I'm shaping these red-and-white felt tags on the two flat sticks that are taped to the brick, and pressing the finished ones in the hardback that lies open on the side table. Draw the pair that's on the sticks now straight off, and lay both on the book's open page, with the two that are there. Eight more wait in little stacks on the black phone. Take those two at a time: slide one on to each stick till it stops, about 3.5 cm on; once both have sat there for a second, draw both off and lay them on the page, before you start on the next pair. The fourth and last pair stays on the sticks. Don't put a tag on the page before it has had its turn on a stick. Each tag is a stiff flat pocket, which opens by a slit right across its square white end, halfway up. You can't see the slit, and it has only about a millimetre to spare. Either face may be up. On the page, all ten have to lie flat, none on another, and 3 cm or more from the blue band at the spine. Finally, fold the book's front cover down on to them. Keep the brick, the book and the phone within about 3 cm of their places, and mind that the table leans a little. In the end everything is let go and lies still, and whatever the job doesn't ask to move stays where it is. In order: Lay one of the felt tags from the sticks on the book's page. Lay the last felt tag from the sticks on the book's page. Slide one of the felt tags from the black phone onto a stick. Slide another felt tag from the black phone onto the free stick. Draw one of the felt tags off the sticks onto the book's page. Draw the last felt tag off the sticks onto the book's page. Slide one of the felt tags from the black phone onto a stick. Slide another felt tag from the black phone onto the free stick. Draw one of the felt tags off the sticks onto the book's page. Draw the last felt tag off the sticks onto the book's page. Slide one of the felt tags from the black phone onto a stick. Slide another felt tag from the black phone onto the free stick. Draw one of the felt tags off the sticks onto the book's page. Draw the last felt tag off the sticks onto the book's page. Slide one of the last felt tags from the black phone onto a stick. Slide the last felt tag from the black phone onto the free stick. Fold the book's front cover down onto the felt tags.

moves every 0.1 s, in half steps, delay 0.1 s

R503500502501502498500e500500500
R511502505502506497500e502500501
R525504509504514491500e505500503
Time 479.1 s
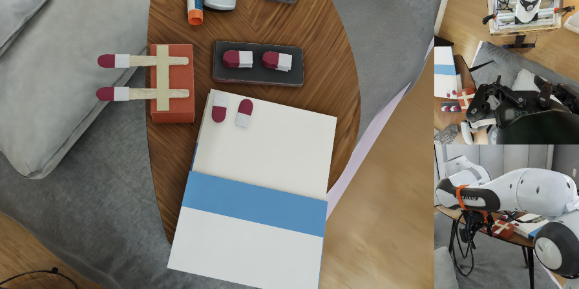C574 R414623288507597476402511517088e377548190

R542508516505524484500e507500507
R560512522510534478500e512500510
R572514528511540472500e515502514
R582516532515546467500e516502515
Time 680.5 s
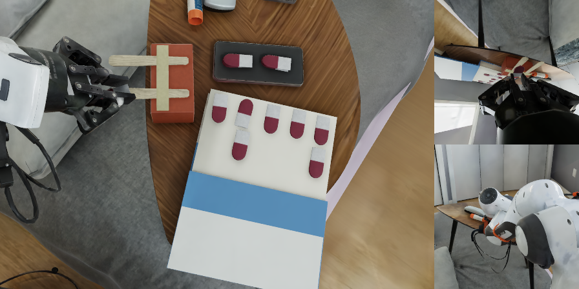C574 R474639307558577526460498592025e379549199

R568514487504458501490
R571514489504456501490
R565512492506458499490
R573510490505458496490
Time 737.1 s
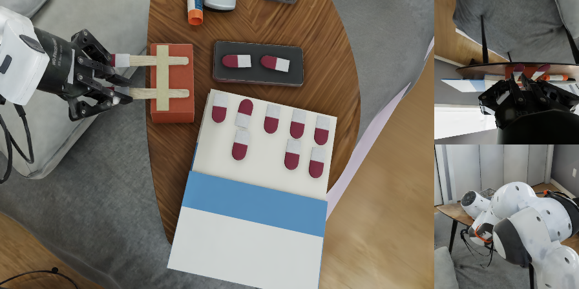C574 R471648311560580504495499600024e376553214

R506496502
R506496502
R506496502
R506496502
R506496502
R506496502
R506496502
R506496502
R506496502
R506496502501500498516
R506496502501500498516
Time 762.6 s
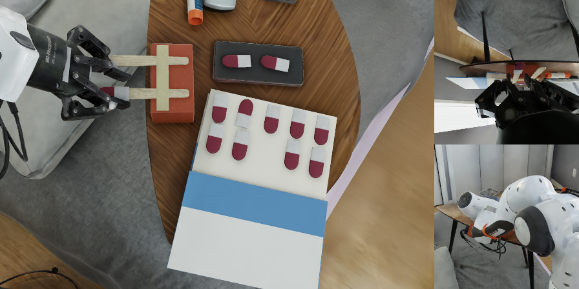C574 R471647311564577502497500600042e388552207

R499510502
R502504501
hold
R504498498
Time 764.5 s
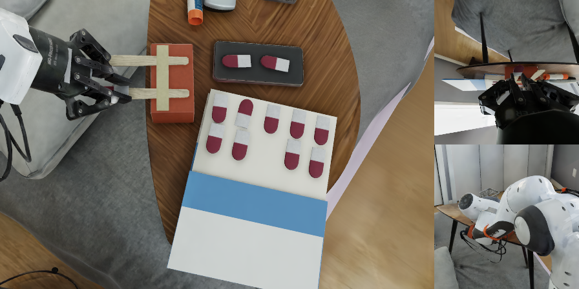C574 R471648311563578504496499600025e389552207

hold
R488498497
R476498496
R464498496
R454496494
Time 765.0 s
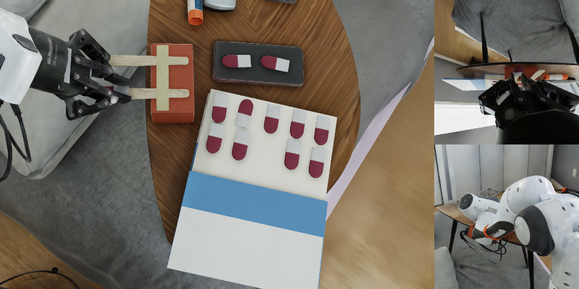C574 R470648311563577504495499600025e389552207

R447496494
R444496494
R442496493
R444494494
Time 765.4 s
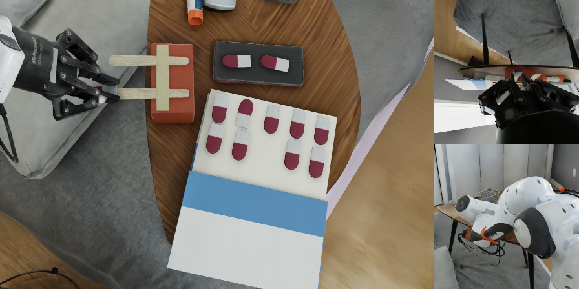C574 R465648311563577504493501600025e386551206

R453478495503498502490
R463460495503494502490
R502450487504478501490
R534446484506464502490
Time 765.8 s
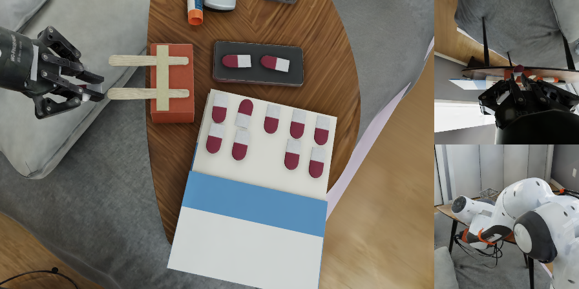C574 R460645311563577505491501600025e382550204

R536462481505472503490e456494472
R554480476503472502490e475496484
R562496478503468502490
R562504486503466502490
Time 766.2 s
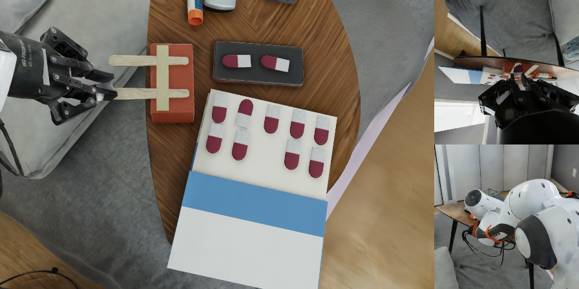C574 R468639309562577516475499597025e378549200

R572508485503464502490
R578508487505462503490
R569508493505466503490
R573510495505462503490
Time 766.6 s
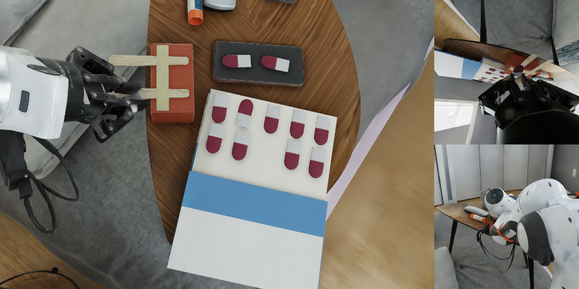C574 R479639305558577527458499591025e381549199

R578512498505460503490
R565510502505464503490
R573510502506462502490
R576508504506458502490
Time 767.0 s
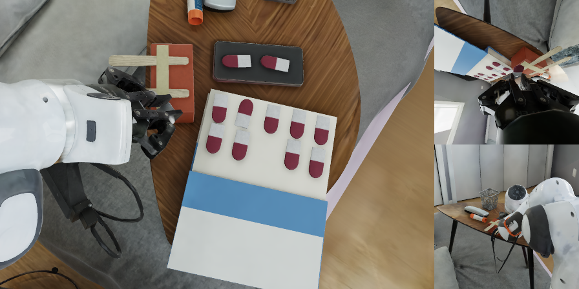C574 R491640301551577538442498582025e387550199

R564504508504462501490
R578502508506456499490e566516512
R595500507508450498490e586522504
R583502511507458500490e583520502
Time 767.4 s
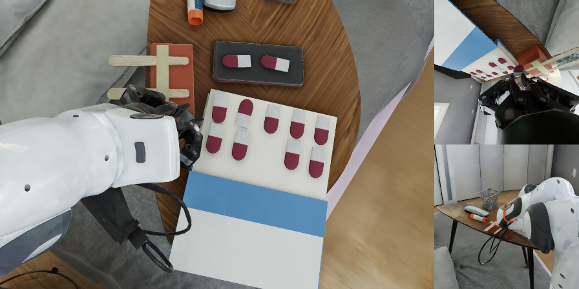C574 R498642299544577546430498571025e391551200

R594500509508454503490e600526489
R602496509509450504490
R579492518509462504490
R582492520512460503490
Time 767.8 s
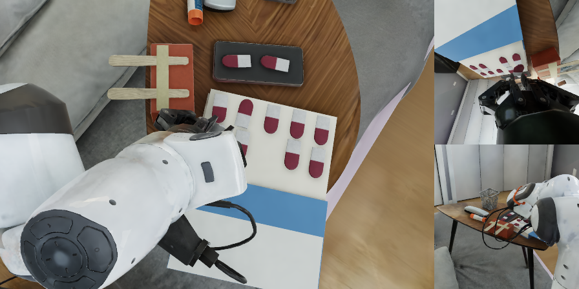C574 R510643295533578553416499554025e400553199

R576494523512458503490
R560492525512464503490
R562498522513468506490
R555502522511470505490
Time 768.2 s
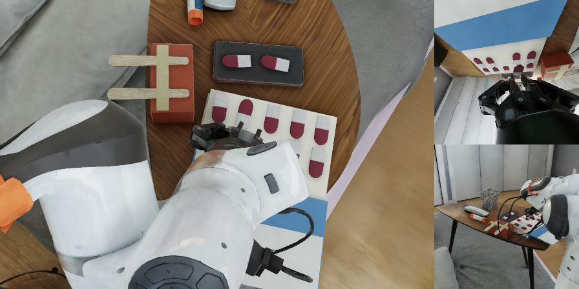C574 R519644294523577559408498538025e411557196

R551506521509472504490
R547506519508474503490
R537504517506482502490
R528506516506488502490
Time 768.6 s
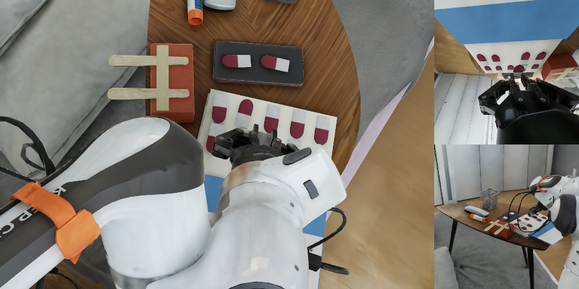C574 R525645294514576564404496526025e419561194

R521508516505492503490
R513510516503492502490
R512512515503492502490
R513512513503494502490
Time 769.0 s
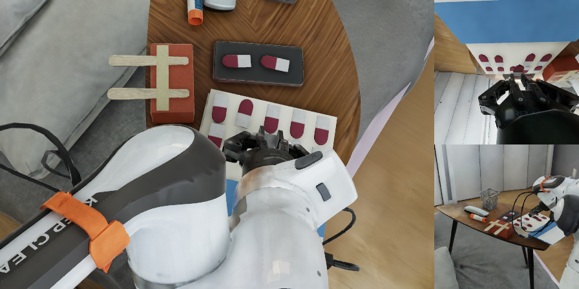C574 R527648294512575565403496523025e423564193

R513512513503494502490
R511506512
R511502512
R511496512e520516492
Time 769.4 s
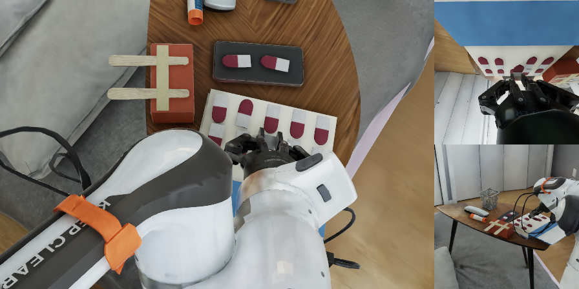C574 R527650294511575565402495522025e425565193

R510494511
R510492511
R511492512
R508494513
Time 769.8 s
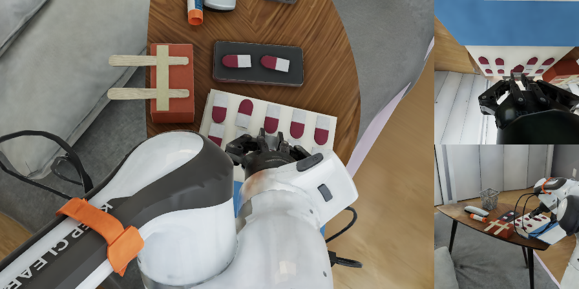C574 R527650295511575566402496520025e426566192

R505496510
R501498506
hold
hold
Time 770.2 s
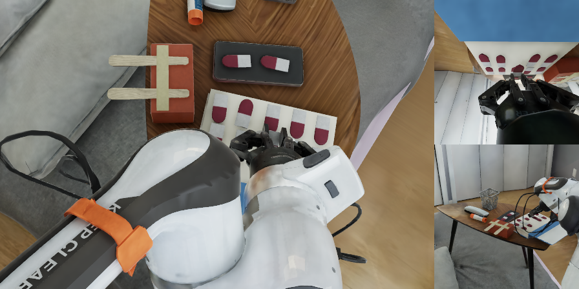C574 R529650296510574567402495520025e427567192

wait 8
R497512498
R497522498
R496528499
R497532501
R500534500498502499490
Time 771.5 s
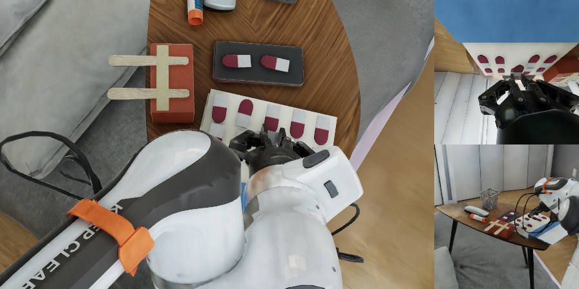C574 R528651296509574567402493520025e428567192

R503534499
R504532501
R504530501
R506530502499502494490
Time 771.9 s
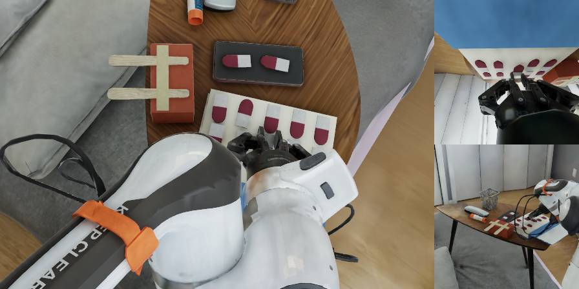C574 R527654296507575566402492520025e429568192

R506524502499502494490
R506520502497502493490
R508516503497502493490
R508514503499502494490
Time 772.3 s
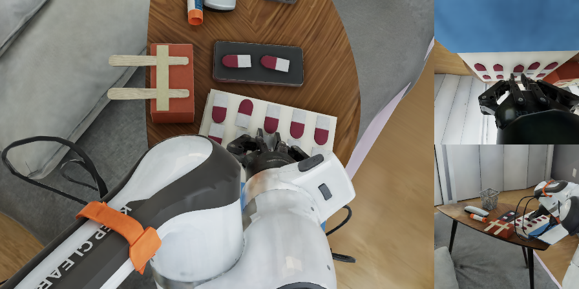C574 R527655296507575566402492520025e429569192

R509512501499502494490
R509512501499502494490
R506512502
R503510502
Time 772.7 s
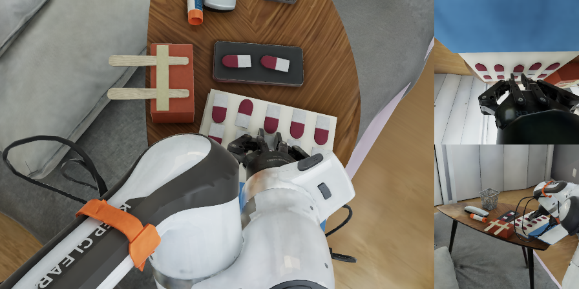C574 R528656296509575566402493521025e430569192

R502506501
hold
hold
hold
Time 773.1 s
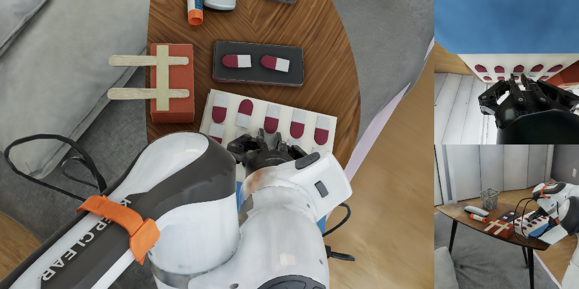C574 R528657296510575565402494521025e430569193

hold
hold
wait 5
R499498497500500500514
R499498497500500500507
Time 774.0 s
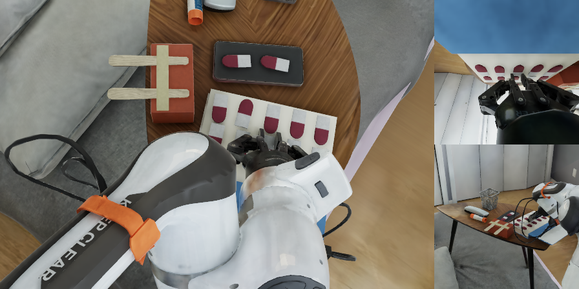C574 R528657296510575565402495521025e430569193

R499498497500500500507
hold
hold
R496498502
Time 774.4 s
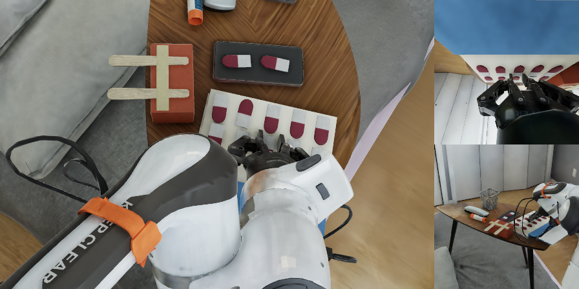C574 R528657296510575565402495521031e430569192

R496498502
R496498502
R496498502
R496498502
R498474503502502501500
R499452504
R503444514499518502506
R508442524499534504506
R511458534497548505500
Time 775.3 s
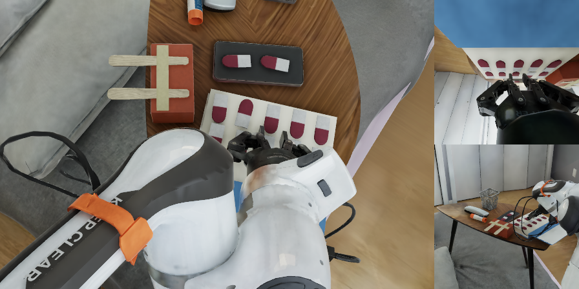C574 R529652297512575565403495524035e428567194

R513478539496556502500
R512498537493558503500
R511506534493560503500
R514508530493560503500
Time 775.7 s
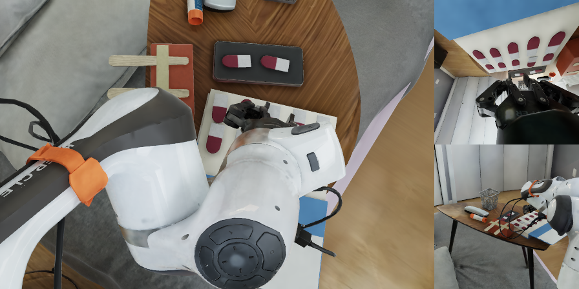C574 R530648304528576558414494550037e423565202

R516504530494560501500e484504554
R516502530494560501500e485506552
R520500532497562501500
R525500535497562501500
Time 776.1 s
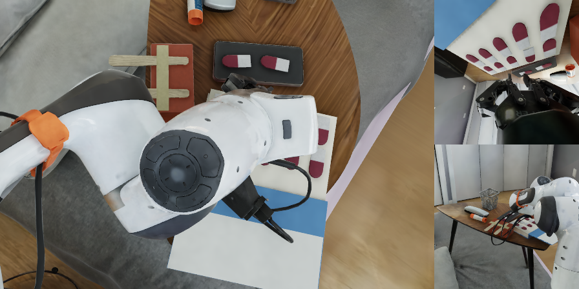C574 R531649309540579547428496569037e420565209

R529498543500562500500
R533500548499564502500
R541506551499566502500
R545506556499564502500
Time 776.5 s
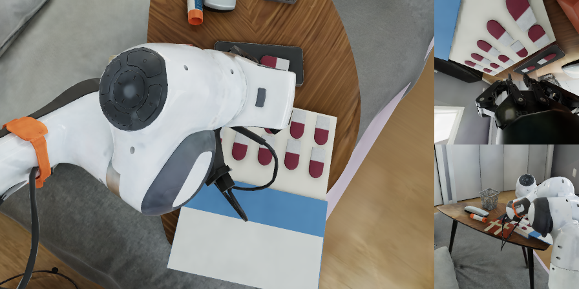C574 R531648314551580532450497587037e420567213

R547506560500564500500
R548508562498562499500
R548508565498562499500
R548514565497556498500
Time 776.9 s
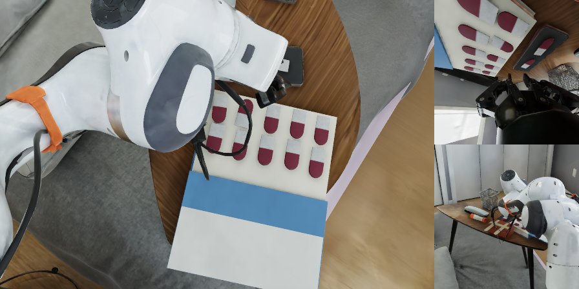C574 R533648320556581514478498598037e423573221

R547518560498550496500
R547522552499542494500e547624578
R544520538501532496500e543612559
R540524526502524497500
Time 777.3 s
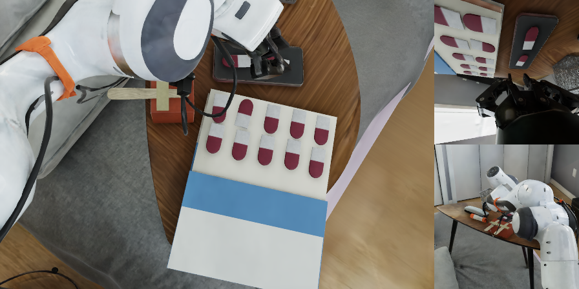C574 R534649328558581499499501600037e426583231

R538526515504520498500
R532526509504516498500
R525524509503514499500e528562516
R518524512501512498500e526560515
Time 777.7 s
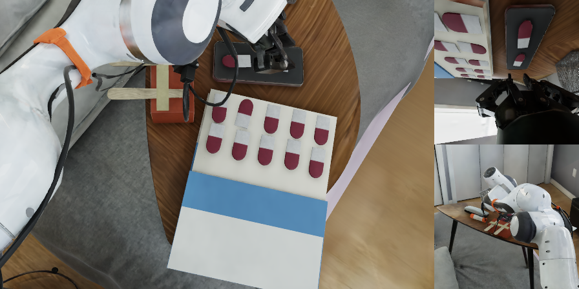C574 R537652330558581496506501600037e429591235

R517522511503512499500
R518518505503510499500
R519514500503508499500
R516510501503508499500
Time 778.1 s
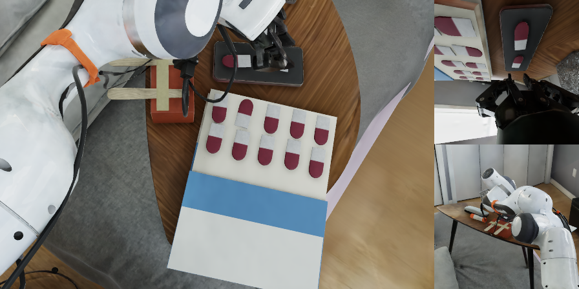C574 R538654331558581494508501600037e431595236

R513508502501508498500
R511506502501506498500
R509506504
R508504503
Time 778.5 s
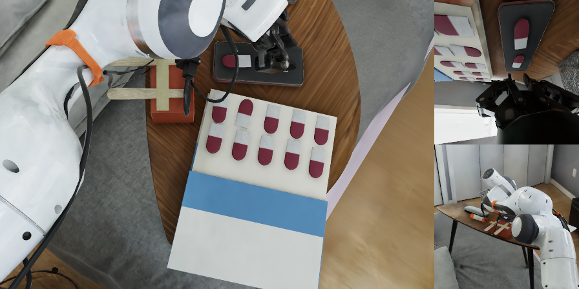C574 R539654331558581493510501599037e432597236

R505502503
hold
R499496502
R496496502
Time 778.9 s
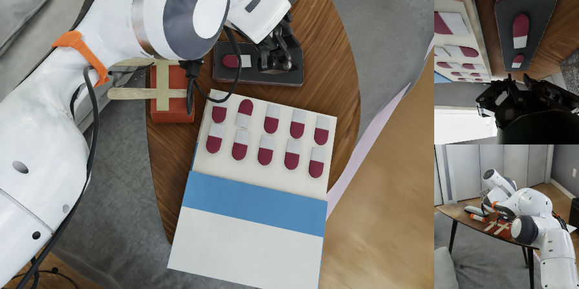C574 R540655331558581493511500599037e432599237

R496496499
hold
hold
R499498497
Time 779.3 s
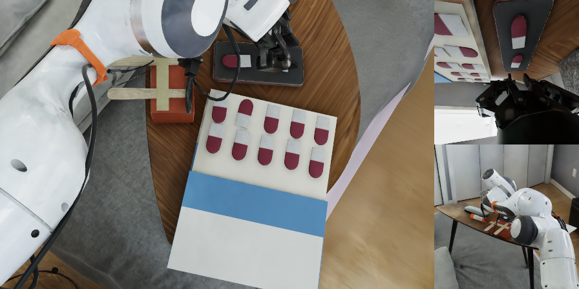C574 R540655331558581493511500599037e432599237

R499498497
R499498497
R498510496500504500500
R496518495498508499500
R495524497498510499500
R496524499498508499500
R499524502500508500500e508526505
R502524501500508500500e511528505
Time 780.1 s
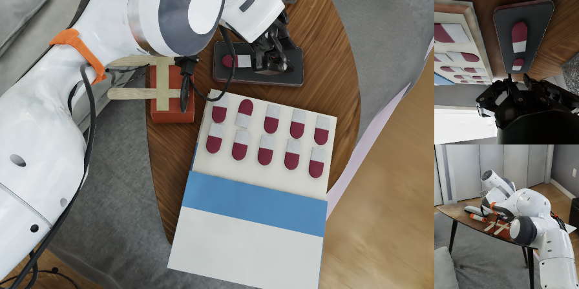C574 R538657331558581490515501599037e432600238

R503526502502508501500
R508524503503506502500
R507522504504504501500
R506520506
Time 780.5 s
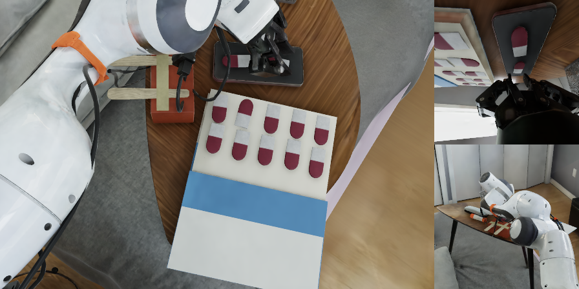C574 R538659330558580487518503598037e432602238

R503516507
R503512507
R503508507
R503508507
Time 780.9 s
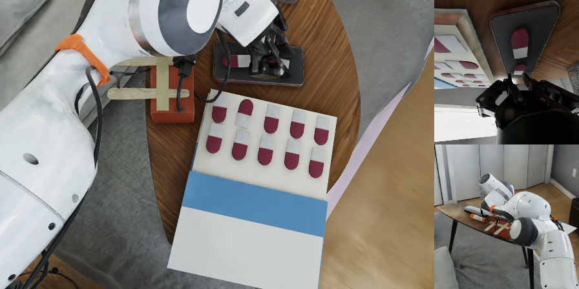C574 R538661330558580487519502598037e433603239

R503508507
R503508507
R503506507
R503504507
R503500507
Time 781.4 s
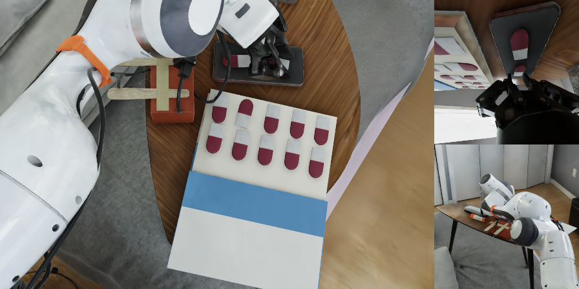C574 R538662330558581487519502598037e433603238

R503498507
R502498504
hold
hold
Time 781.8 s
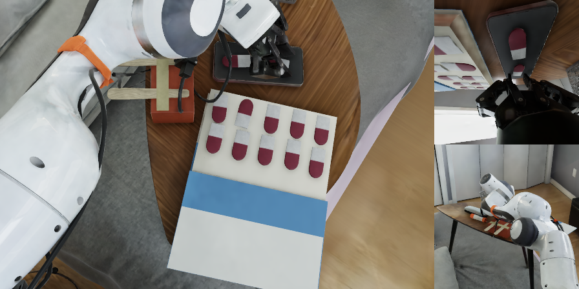C574 R539662331558581488519501598037e433604239

hold
hold
R500500500499500502462
R500500500499500502462
R498500499499500502466
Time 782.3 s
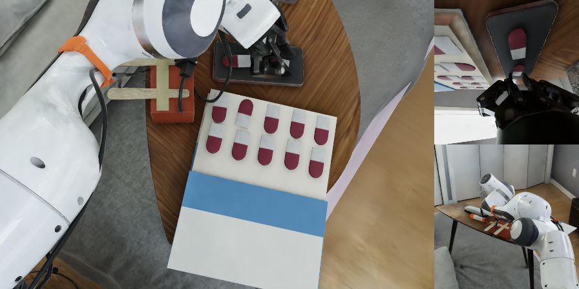C574 R539661331558581488519500598029e433604239

R497500501499500502476
R496500499499500502476
R496500499499500502476
R497500498
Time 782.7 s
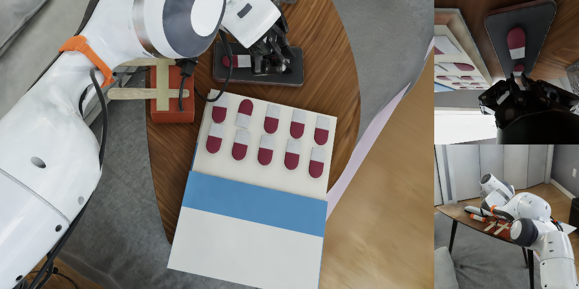C574 R539661331558581489519500598025e433604239

R498500496
R498500496
R498500496
R498486496
R499470497
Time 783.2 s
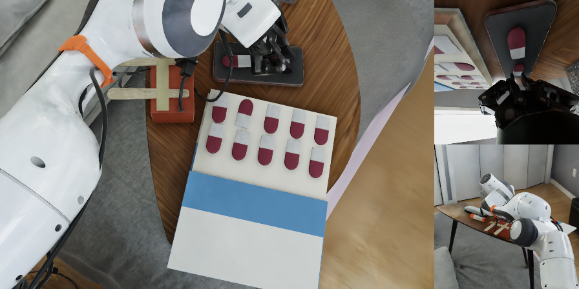C574 R539661331558581488519500598025e433604239

R500444500499498502490
R500422500500496500490
R474404500502492501490
R448394495501490503490
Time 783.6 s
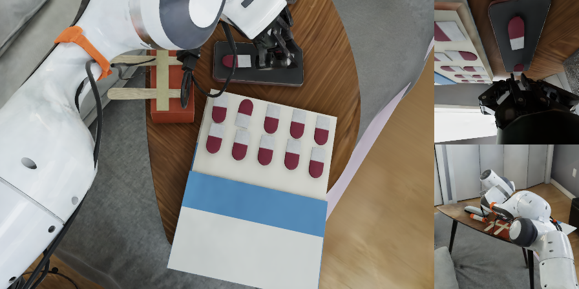C574 R540654331559580489518501598025e432603239

R418418490501490503490
R397446478498492503490
R387476469496492502490
R382496461496496499490
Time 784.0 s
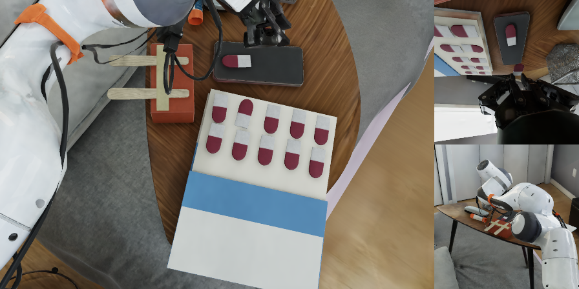C574 R532641334558581494512499599025e430594235

R381506458498496499490e473388413
R383510457498496499490e469396415
R385508456499496497490
R390506457499494494490
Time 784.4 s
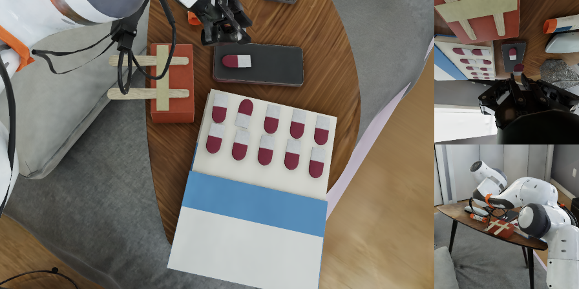C574 R516640333556583495509500600025e427582228

R390506457500494493490
R387508457500496493490
R386510454499496494490
R386512452
